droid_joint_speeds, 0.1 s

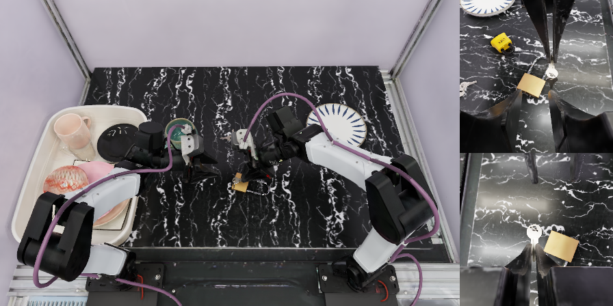R joints 33 96 65 -29 -49 -46, 247 -9 127, -14 81 -57, 99 10 -10, 5. L joints -19 79 36 14 60 26, 262 71 158, 13 -96 -24, -99 -13 -2, 35. Camera -176 11 962, 51 2 -86, 1 -100 -2

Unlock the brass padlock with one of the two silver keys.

[-0.01, 0.03, 0.01, -0.04, -0.01, 0.00, 1.00, 0.00, 0.00, 0.00, 0.00, 0.00, 0.00, 0.61]
